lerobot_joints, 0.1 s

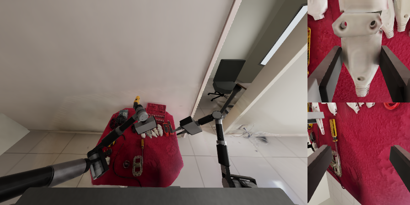R joints 119 -85 -84 -92 56 115 20, 499 -170 129, 0 74 -67, 0 -67 -74, 49. L joints -118 -102 144 -96 -22 111 -84, 517 37 81, 3 -18 -98, 34 -93 18, 29. Torso joints 555. Base. Camera 139 1 718, 77 0 -63, 0 -100 0
{"right_j1.pos": 119.3, "right_j2.pos": -84.6, "right_j3.pos": -84.0, "right_j4.pos": -91.5, "right_j5.pos": 56.0, "right_j6.pos": 114.9, "right_j7.pos": 20.2, "right_grip.pos": 60, "left_j1.pos": -118.2, "left_j2.pos": -101.8, "left_j3.pos": 143.6, "left_j4.pos": -95.5, "left_j5.pos": -22.0, "left_j6.pos": 110.7, "left_j7.pos": -83.8, "left_grip.pos": 35, "t1.pos": 554.7, "forward.pos": 0.0, "left.pos": 0.0, "turn_left.pos": 0.0}

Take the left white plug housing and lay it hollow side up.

{"right_j1.pos": 118.6, "right_j2.pos": -86.5, "right_j3.pos": -82.2, "right_j4.pos": -88.0, "right_j5.pos": 58.6, "right_j6.pos": 112.2, "right_j7.pos": 17.9, "right_grip.pos": 61, "left_j1.pos": -115.4, "left_j2.pos": -96.5, "left_j3.pos": 141.0, "left_j4.pos": -103.4, "left_j5.pos": -26.7, "left_j6.pos": 102.3, "left_j7.pos": -80.7, "left_grip.pos": 0, "t1.pos": 554.7, "forward.pos": 0.0, "left.pos": 0.0, "turn_left.pos": 0.0}
